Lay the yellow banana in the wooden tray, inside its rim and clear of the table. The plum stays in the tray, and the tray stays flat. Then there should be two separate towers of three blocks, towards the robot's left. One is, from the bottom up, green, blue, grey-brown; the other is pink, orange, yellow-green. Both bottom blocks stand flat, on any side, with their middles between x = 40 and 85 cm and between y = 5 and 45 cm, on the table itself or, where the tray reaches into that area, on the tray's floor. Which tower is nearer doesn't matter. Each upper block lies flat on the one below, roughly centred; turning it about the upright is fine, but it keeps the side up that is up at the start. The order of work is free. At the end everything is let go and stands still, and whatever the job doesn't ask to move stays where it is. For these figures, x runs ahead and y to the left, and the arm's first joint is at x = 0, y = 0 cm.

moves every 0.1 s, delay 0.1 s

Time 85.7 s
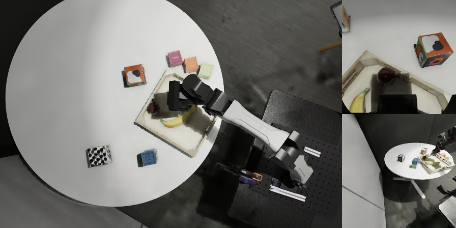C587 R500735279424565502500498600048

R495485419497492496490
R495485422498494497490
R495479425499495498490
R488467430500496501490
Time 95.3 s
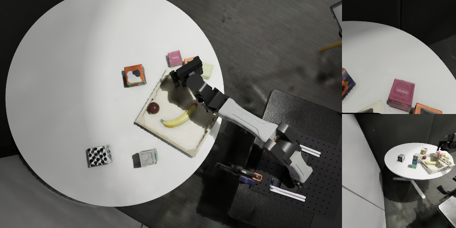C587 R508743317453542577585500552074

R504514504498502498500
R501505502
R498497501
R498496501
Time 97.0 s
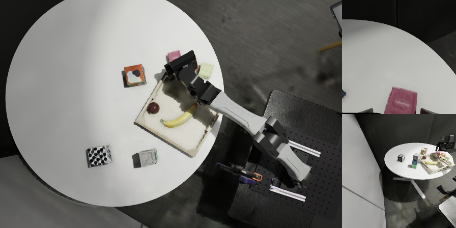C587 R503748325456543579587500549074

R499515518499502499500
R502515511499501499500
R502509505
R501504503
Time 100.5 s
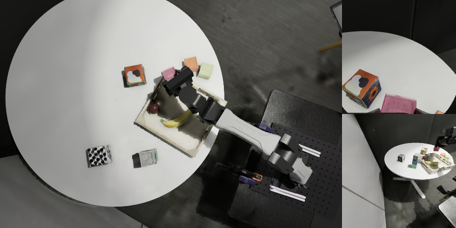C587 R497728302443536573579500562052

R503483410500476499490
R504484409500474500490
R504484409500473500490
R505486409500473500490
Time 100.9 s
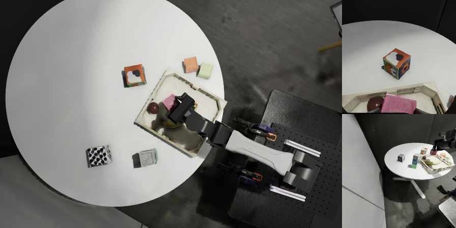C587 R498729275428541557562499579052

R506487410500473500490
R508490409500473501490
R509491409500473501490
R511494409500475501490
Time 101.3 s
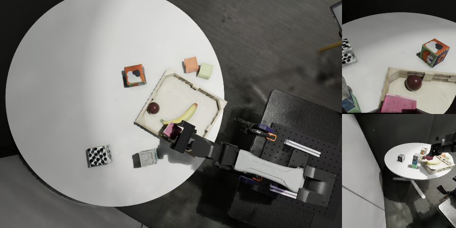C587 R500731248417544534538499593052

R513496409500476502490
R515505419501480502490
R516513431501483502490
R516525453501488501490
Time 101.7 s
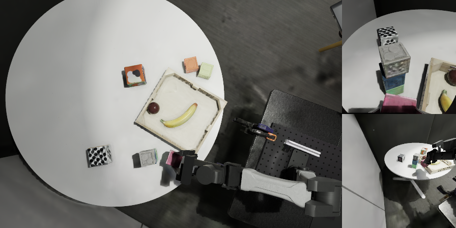C587 R502736220411545512514500599052

R516534470500490500490
R514535483500494499490
R514539490500495496490
R512534492500497496490
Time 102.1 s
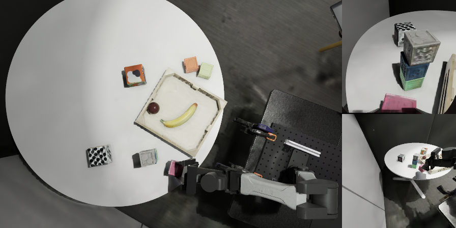C587 R504744211409542505505500600052

R509525493501497498490
R507517494
R508514494
R508510494
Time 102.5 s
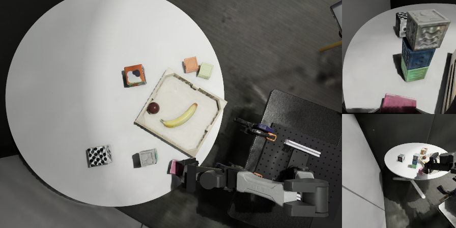C587 R505752211410543504504500600052

R508506494
R507504494
R507503494
R507503494
R507503494
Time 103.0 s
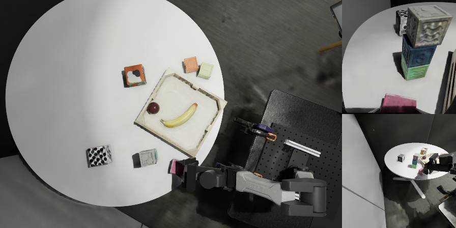C587 R505753211410544504504500600052

R506501494
R503498495
R502498496
R502498497
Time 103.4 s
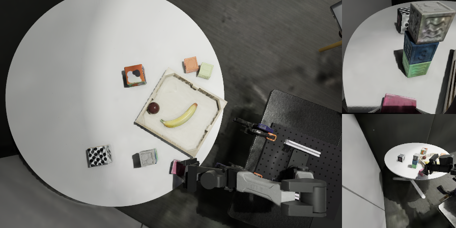C587 R506754210410544503503499600052

R502498498
R502498499
R501498500
R500498500
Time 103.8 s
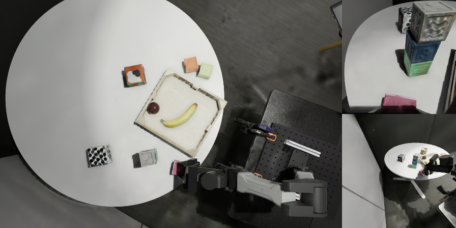C587 R507754209410545502502499600052

R500498500
R499498501
R499498501
R499498501
R499498501
R499498501
R499498501
R499498501
R499498501
R499498501
R499498501
R499498501500501501523
R499498501500501501523
R499499501500501501522
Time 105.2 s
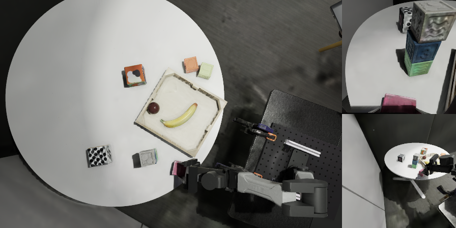C587 R507754209411545502502499600062

hold
hold
hold
hold
R501482502500500503500
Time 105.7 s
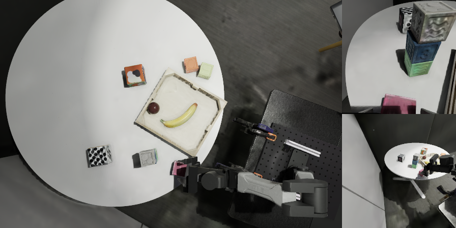C587 R507754209410544502502499600074

R502464503500500505500
R512452515500500505500
R521451526500500503500
R530468547501499500500
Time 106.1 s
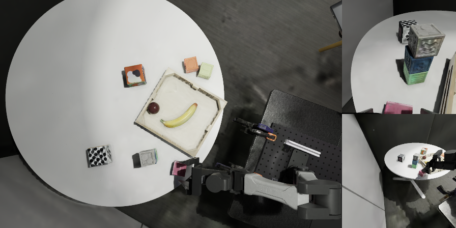C587 R508742211408540502502500600074

R533483560502498497500
R529493568503496496500
R524495568504494498500
R522500567503492499500
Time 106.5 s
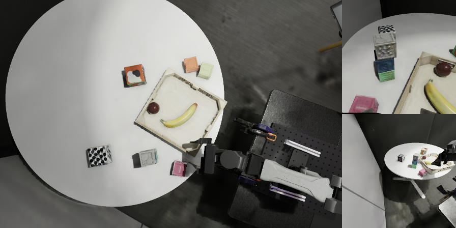C587 R518734234409541507508500600074

R521502567503490499500
R519502569503490499500
R519507571503490499500
R521510568502489498500
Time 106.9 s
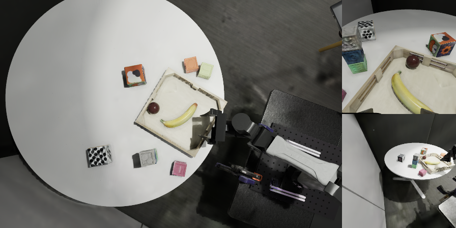C587 R528734259410543507508500600074

R521510567502489499500
R520508568503490500500
R519507569503490501500
R517507570503491501500
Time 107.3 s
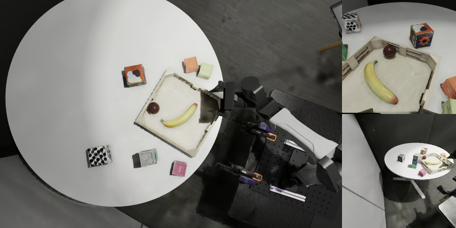C587 R537737283412547504505502600074

R515508572503492501500
R507510573504493502500
R500512574504493502500
R488518560504494502500
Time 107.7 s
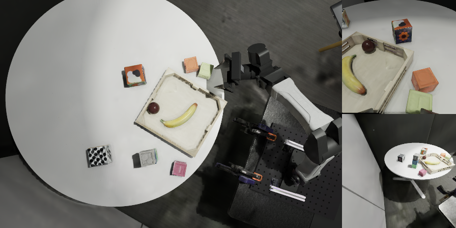C587 R543738307412548500502504600074

R480522547504495502500
R476524527503496501500
R474523515502497501500
R477523504499497500500
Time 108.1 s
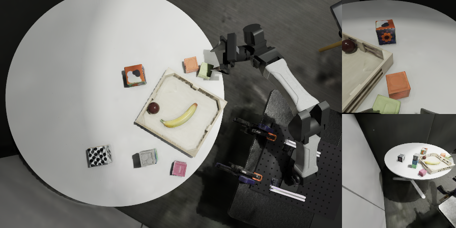C587 R538741323411546500500499600074

R479523499498498499500
R487520499497499499500
R494519502497500499500
R498517504
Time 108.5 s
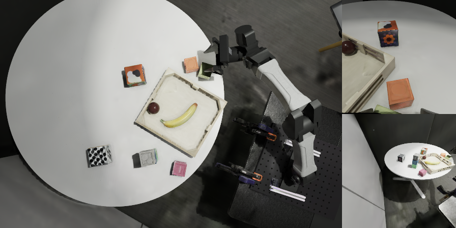C587 R533743322411546498497499600074

R498516504
R499516504
R499516504
R499515503
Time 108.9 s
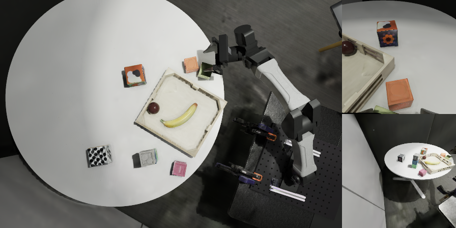C587 R532744323411546498497500600074

R500510502
R500503502
R500497502
R500497502
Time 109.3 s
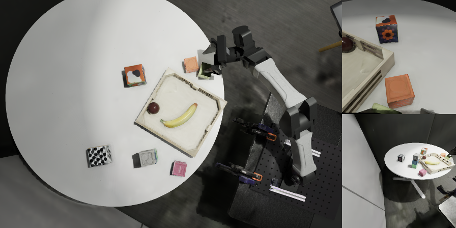C587 R532748323411546497497502600074

hold
hold
hold
R493504500
R485507500
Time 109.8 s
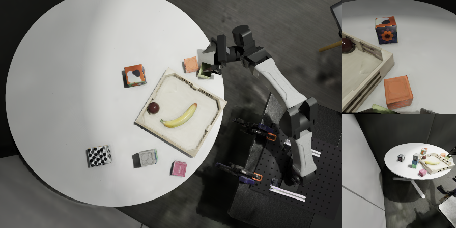C587 R532747323411546497497501600074

R474513500500501499500
R466520497
R467521495
R472520495
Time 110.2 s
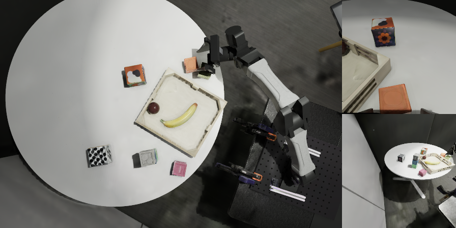C587 R524750324411546498497499600074

R483514499
R490508502
R495504503
R497502502
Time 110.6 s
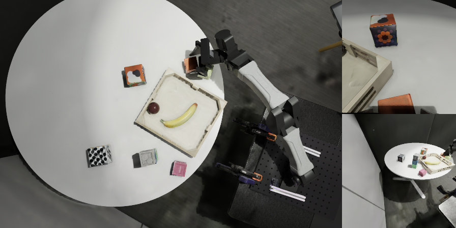C587 R519755323412547497498501600074

R498502500
R498503499
R498503499
R498503499
R498503499
R498503499
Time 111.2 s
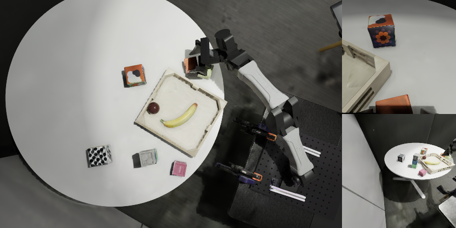C587 R518755324412547498499501600074

R499502499
hold
hold
hold
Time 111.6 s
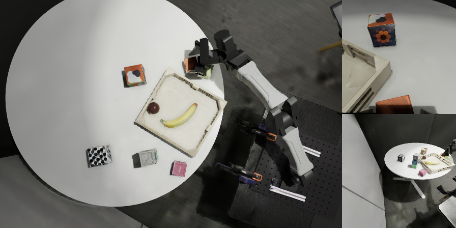C587 R518756323412547498498501600074

hold
R500499500500500500460
R500500500500500500460
R500499500500500500460
R501500500500500500460
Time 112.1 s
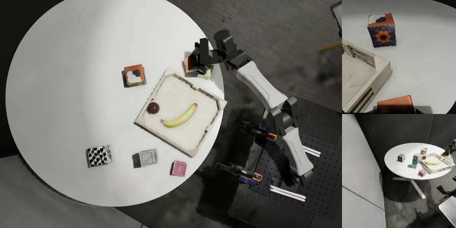C587 R518756323412547498498501600055

R500500500500500500460
R500499500500500500460
R498478501503500502490
R496456503505500504490
R494440501505500506490
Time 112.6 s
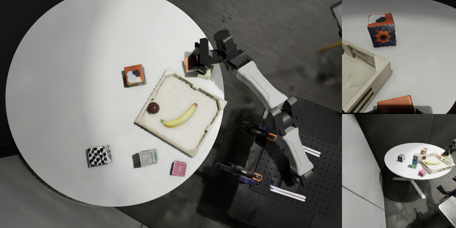C587 R518756323412547498498501600055

R492423500505500507490
R491422498504500507490
R490423497504499508490
R493431490503499506490
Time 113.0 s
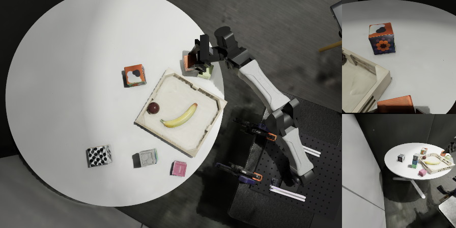C587 R517747324411546499500501600055

R496439482502499504490
R498444463502500504490
R501448446502501503490
R505458429501503502490
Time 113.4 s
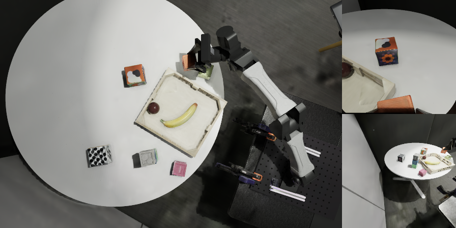C587 R515736318410543500500500600055

R508467421501504501490
R514480417499506500490
R517489418498507499490
R519494420497509498490
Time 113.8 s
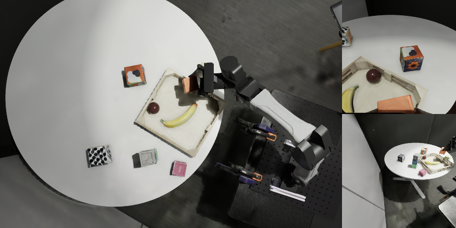C587 R516729292409542502501497600055

R520495423497510498490
R519494424498510499490
R520494426498510499490
R520495427498511499490
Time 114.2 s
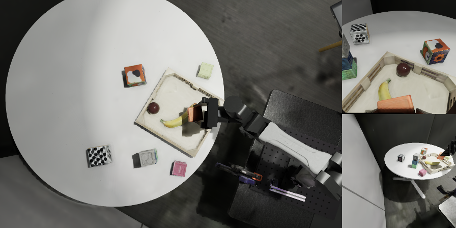C587 R521730264411545505506499600055

R519497428498511499490
R516497429498512499490
R514498430499512500490
R508500437499512500490
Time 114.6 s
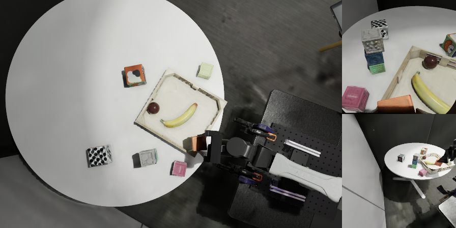C587 R524730235412547508509500600055

R502503443499512501490
R491502460499512502490
R484501473499511503490
R487508490499510500490
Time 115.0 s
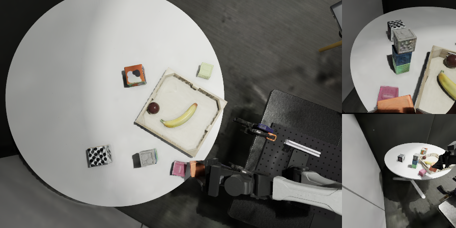C587 R522731213412547511512500599055

R490510499500508499490
R494501502500505501490
R495494502500503502490
R496490501500502503490
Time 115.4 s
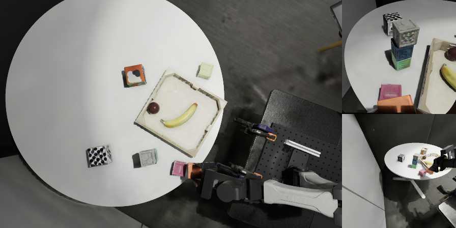C587 R520736211415550517519499598054

R496490500500501503490
R497491500
R497491499
R497492499
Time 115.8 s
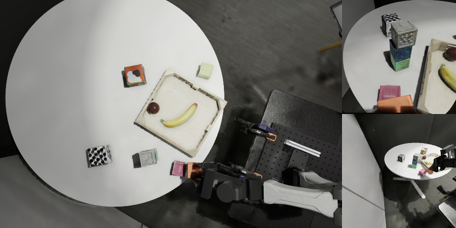C587 R520736212415549518520499598054

R498493499
R499495500
R499496500
R500496500
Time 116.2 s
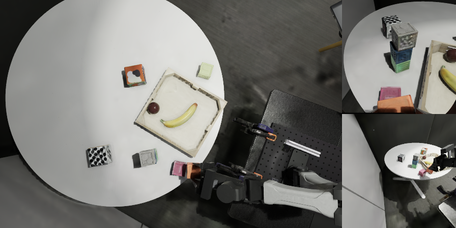C587 R519735212414548518520499598054

R500497500
R500497500
R500497500
R500497500
R500497500
R500497500
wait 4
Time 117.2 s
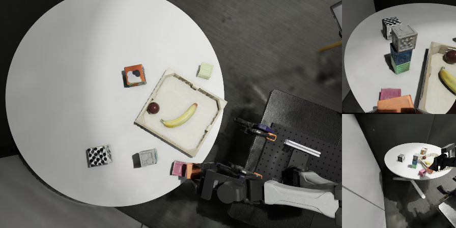C587 R519734212414547518520500598054

R493500499
R485500498
R474503497
R469513495
R474528496500500495490
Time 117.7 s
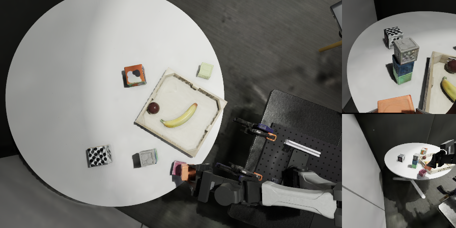C587 R512729211411543518520501598054

R481534496500500495490
R490537498500501495490
R495536499500501495490
R499531500500500495490
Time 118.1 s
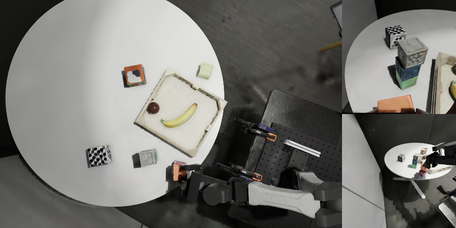C587 R506734210412544517520501598054

R502528501500500495490
R503525501500500495490
R504524501500500495490
R505525501500500494490
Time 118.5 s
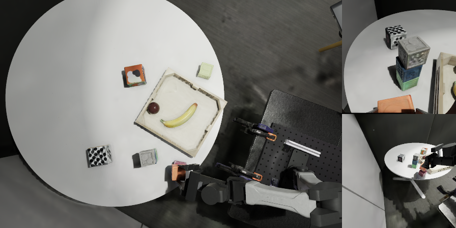C587 R505735209411543518520501598054

R505525501500500494490
R505525501500500494490
R505522501500500495490
R505514501500500497490
